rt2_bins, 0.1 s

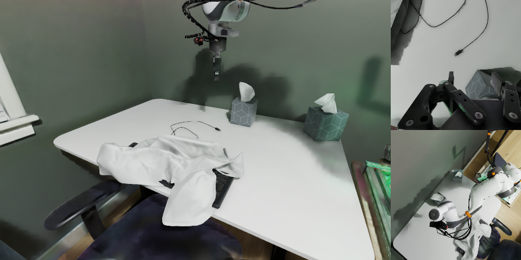R 689 -275 263, 0 2 -100, 48 -88 -2, 66. Camera 299 539 429, 48 -76 -44, -85 -53 -1

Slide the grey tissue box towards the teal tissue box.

0 121 108 127 127 128 128 64
